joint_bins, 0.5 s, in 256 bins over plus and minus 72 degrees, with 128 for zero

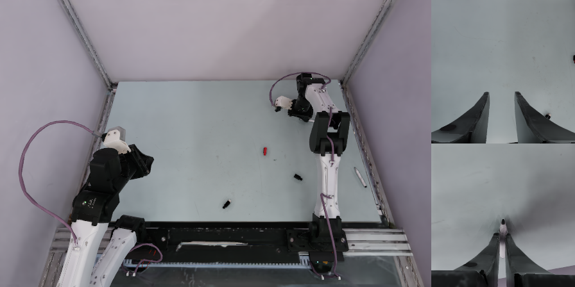R joints -1 150 131 -64 3 -79, 522 -354 14, 13 -3 -99, 97 -21 13, 8. L joints -10 30 44 -43 1 -23, 201 254 250, 87 -17 -46, 1 -93 37, 27. Camera -178 5 974, 51 3 -86, 1 -100 -3

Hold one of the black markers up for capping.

130 121 136 121 127 144 0 124 139 132 123 136 138 73
